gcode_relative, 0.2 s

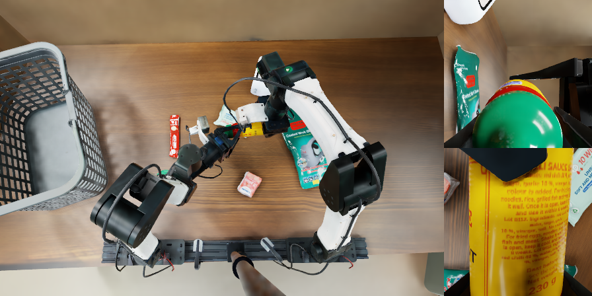R 351 -95 149, -4 11 -99, 98 20 -2, 59. L 331 -12 154, 64 -76 -9, 3 -9 100, 47. Camera 37 37 912, 31 0 -95, -1 -100 0

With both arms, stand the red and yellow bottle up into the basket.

T1 G91 G1 X0.0 Y0.0 Z0.0 A0.0 B0.0 C0.0 S52.5
T2 G91 G1 X-0.4 Y-0.2 Z0.0 A0.3 B0.2 C0.2 S30.0
